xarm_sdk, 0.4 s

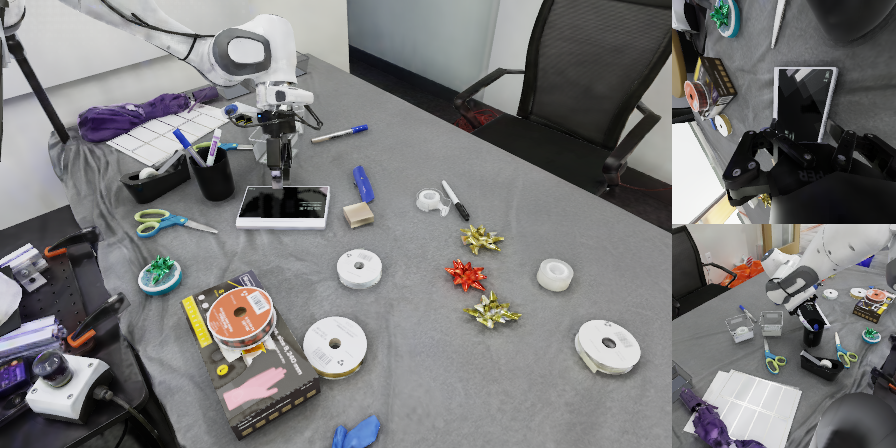R 578 -16 46, -33 -42 -85, 52 67 -53, 88. Camera 270 -721 611, 39 63 -67, 82 -57 -6
arm.set_servo_cartesian([577.7, -16.5, 45.9, -147.8, -0.1, 142.0])
arm.set_gripper_position(850)

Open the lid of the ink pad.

arm.set_servo_cartesian([575.9, -23.0, 34.8, -147.7, 0.0, 140.6])
arm.set_gripper_position(846)
